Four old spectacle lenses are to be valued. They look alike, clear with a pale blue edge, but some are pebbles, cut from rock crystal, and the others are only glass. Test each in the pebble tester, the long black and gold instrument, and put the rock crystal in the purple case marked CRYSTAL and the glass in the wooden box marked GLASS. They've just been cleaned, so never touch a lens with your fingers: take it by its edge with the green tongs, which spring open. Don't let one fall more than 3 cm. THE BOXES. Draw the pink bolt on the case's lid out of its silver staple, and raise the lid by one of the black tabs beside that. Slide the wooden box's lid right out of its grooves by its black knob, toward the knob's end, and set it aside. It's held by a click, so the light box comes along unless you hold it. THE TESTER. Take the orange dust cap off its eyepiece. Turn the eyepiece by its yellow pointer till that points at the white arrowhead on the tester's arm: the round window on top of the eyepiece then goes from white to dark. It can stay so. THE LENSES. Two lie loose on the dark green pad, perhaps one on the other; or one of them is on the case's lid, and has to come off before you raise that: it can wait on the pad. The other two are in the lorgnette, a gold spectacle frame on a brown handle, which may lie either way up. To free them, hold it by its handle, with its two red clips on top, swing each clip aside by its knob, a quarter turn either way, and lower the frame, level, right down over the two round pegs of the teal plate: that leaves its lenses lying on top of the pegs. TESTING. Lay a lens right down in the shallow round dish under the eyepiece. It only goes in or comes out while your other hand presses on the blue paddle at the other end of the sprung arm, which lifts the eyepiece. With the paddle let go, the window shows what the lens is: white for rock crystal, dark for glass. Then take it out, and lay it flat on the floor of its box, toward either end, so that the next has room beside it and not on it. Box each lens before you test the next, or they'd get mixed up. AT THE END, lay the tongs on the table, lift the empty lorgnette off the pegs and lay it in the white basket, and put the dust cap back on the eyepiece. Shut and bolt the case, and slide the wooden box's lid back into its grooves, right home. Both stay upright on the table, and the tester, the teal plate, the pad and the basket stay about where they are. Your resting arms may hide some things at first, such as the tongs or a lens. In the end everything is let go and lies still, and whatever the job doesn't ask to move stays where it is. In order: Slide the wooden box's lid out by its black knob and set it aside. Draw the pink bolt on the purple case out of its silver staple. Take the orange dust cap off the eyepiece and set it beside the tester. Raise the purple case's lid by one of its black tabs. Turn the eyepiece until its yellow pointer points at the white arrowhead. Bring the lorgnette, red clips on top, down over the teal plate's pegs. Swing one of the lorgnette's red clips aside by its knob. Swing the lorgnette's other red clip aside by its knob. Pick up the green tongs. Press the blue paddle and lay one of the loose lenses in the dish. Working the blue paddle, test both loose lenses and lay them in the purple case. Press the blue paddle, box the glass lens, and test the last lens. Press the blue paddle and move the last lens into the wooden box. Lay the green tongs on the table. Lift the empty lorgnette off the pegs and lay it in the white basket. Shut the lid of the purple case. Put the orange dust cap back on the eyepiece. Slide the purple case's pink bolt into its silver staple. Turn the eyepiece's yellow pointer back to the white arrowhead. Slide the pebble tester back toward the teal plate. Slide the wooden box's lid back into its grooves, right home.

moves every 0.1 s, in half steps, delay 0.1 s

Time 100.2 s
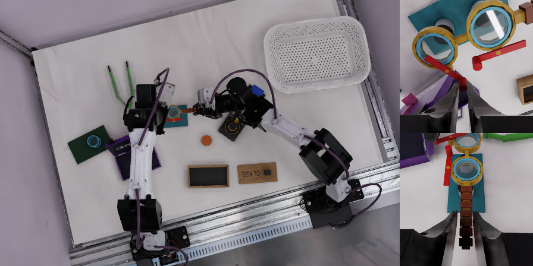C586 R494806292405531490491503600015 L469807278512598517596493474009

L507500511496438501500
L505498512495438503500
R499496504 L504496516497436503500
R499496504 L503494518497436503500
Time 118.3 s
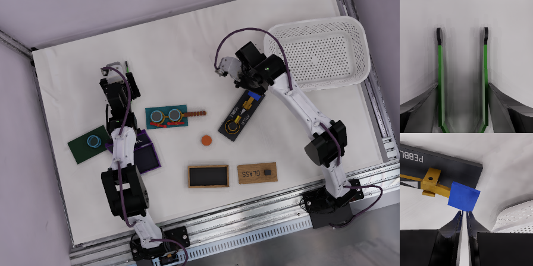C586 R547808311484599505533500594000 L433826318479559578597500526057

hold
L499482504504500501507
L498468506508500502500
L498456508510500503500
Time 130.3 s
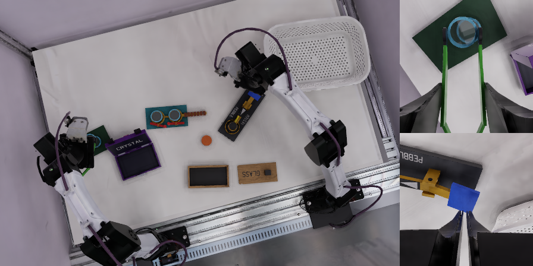C586 R547808311484599505533500594000 L409805255499593538600504492049

L533402502514506510490
L544408499512508508490
L546416499510508507490
L553414504512510508490
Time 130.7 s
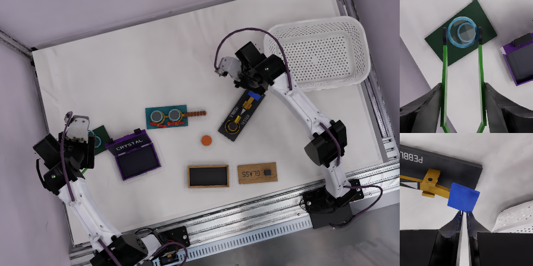C586 R547808311484599505533500594000 L413792256496590543599509489049

L560416504512512508490
L560424504510512507490
L566428503513514506490
L570432505513516506490
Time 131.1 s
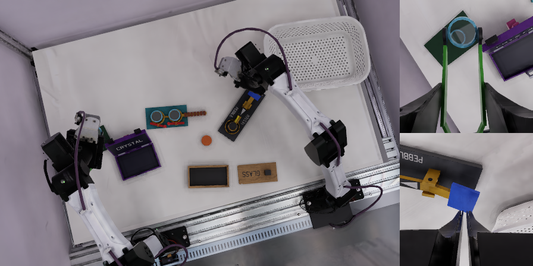C586 R547808311484599505533500594000 L422780258497588548597514481049

L568440502511514505490
L575442506511518505490
L579446508511520504490
L574452506510518503490
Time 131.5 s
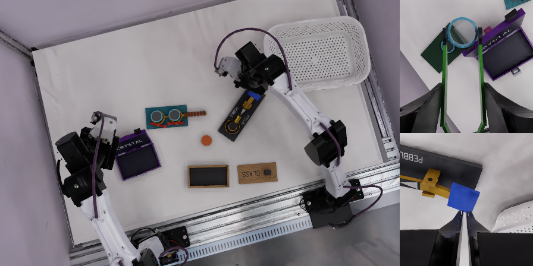C586 R547808311484599505533500594000 L434773259502586551594516471049

L578456505510520503490
L579460508510522503490
L577464507510522503490
R500508500 L581468508508524502490
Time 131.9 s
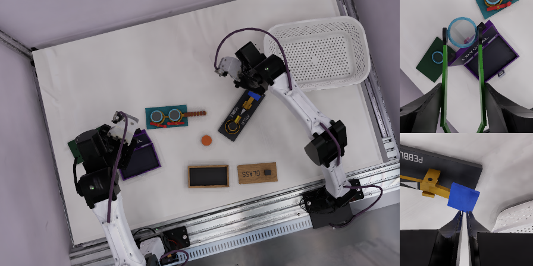C586 R547808311484599505533500594000 L445770260508585552590516460049

R500518500 L581472508508524502490
R500524500 L577476507508522502490
R496524505 L579482508506524502490
R493522508 L581486508506524502490
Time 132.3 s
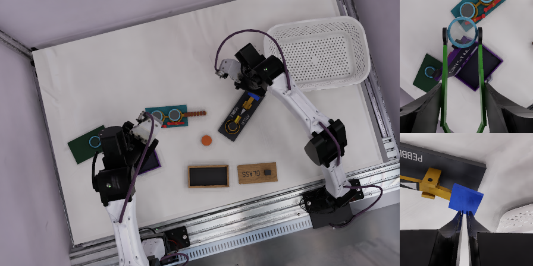C586 R548812310486599503533502594000 L460768262517585550582516445049

R491518510505500506500 L575488508506522502490
R492520512505500506500 L578496511504524501490
R492520512505500506500 L578504513502522501490
R492522512505500506500 L573508516500522500490
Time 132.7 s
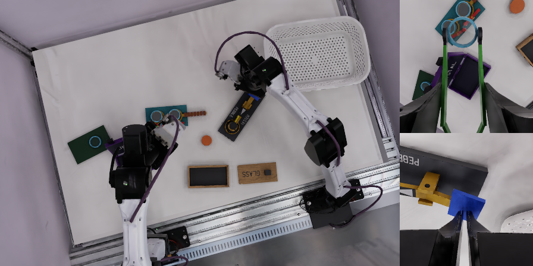C586 R548815310486599503533502594000 L472768262523585548574516435049

R491526510505500506500 L575520521498522501490
R491526510505500506500 L575528523495522503490
R491524508505500506500 L571528522496520501490
R489516507505500506500 L570534524497520503490
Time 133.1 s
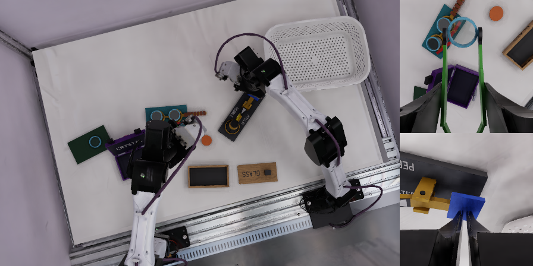C586 R548819310486599504533501594000 L484771263529587540564513424049

R489510507503500505500 L568538525497518503490
R491504508503500505500 L565538526498516501490
R491502508503500505500 L561552525495516503490
R491502508503500505500 L555562525494514505490
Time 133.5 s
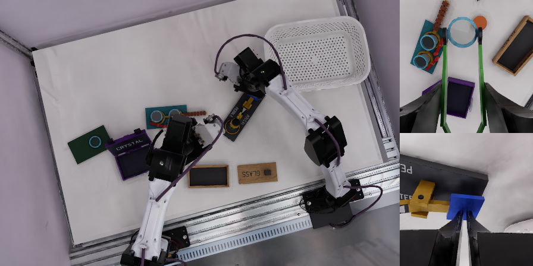C586 R548820310486599504533501594000 L496779264532590530553509416049

R491502508503500505500 L550562522495512503490
R491502508503500505500 L543576517493510504490
R489502507503500505500 L536590513490510505490
R491502508 L529590509489508507490
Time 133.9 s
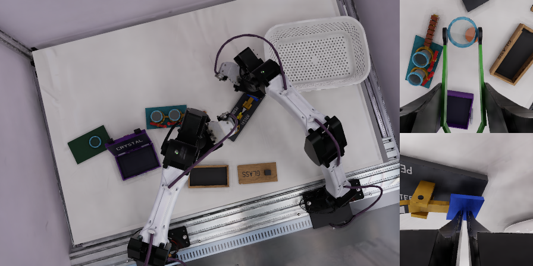C586 R548820310485599504533501594000 L503787266533591524548506412049

R494502505 L530592511489506507490
R495502503 L531590514492506506490
L539574522494502505490
L542560526
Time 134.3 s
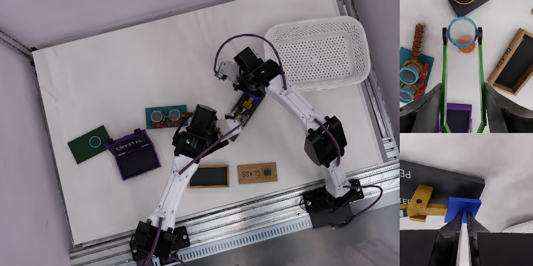C586 R547820311484599506533500594000 L507797267532593517544501410049

L535538521
L534520525
L530504530508498500490
L530502532508496500490
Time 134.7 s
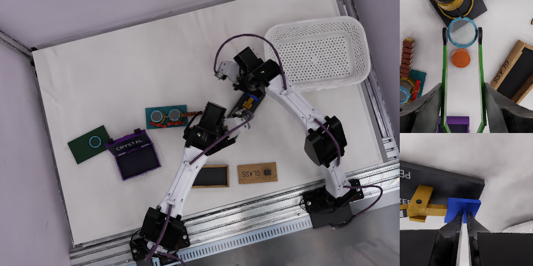C586 R547820311484599506533500594000 L513804269531594513543498410049

L525508527508498502490
L517510520505496504490
L514508517505496504490
L515506519505496504490
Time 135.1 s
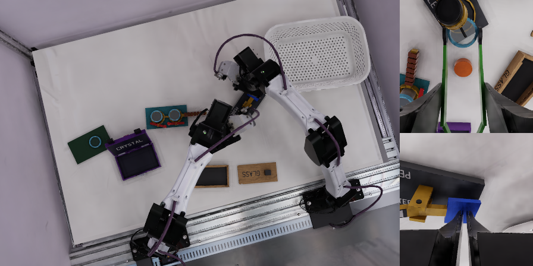C586 R547820311484599506533500594000 L516805271531594514543499410049

L516506522506496502490
L519508520506498502490
L516508517
L510506516
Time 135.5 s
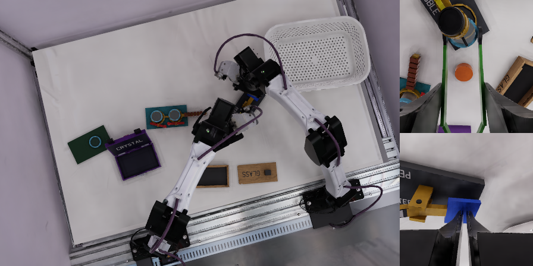C586 R547820311484599506533500594000 L518806272531594514543499410049

L506504514505498504490
L504502514505496504490
L502502513505496504490
L503504511
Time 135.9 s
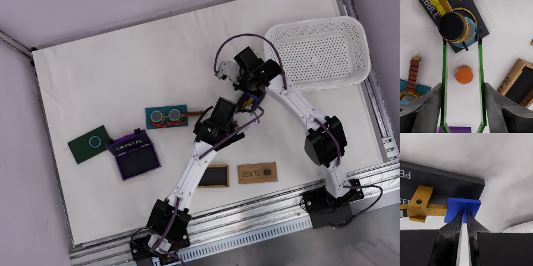C586 R547820311484599506533500594000 L519806273531594515544500410049

L501504509
L501502509
L500500506
L501498504
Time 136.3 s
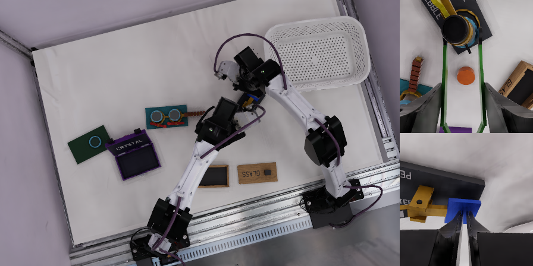C586 R546820311483598505533500594000 L519806274530594516545501410049

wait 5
L501502496498502499490
L504504495
L504510495496502499490
L504516495
L503516497
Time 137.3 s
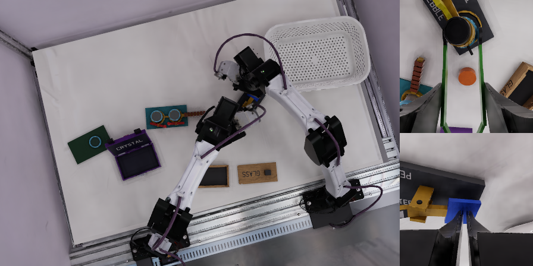C586 R546820311483598505533500594000 L520806274529594517545502411049

L503518497494500500490
L503520497494500500490
L502518494494500500490
L502510494
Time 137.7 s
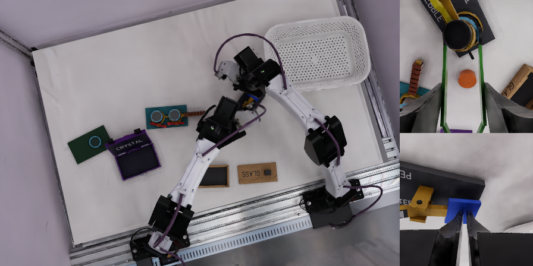C586 R546820311483598505533500594000 L520809274529595515545500411049

L502502494
L501500496
L501500496
L501500496
L501500496
L501500496
L501500496
L501500496
L501500496
hold
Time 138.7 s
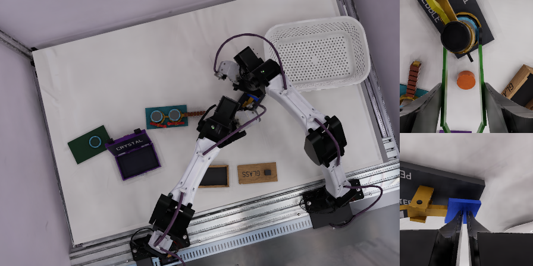C586 R546820311483598505533500594000 L520810274529595514545500411049

hold
hold
hold
L499500498500500500507
hold
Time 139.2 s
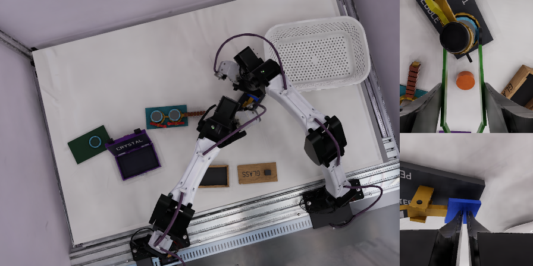C586 R546820311483598505533500594000 L520810274529595514545499411049

hold
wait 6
L499500498500500500508
hold
hold
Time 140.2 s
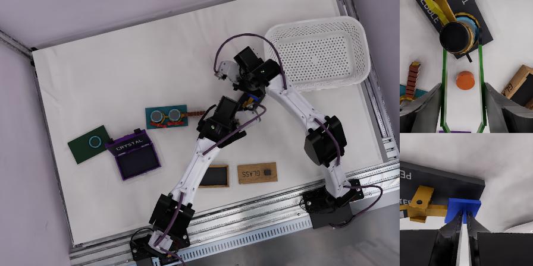C586 R546820311483598505533500594000 L520810274529595514545499411050

hold
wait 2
R497490497 L500498500500500500509
R493478496
R492478498
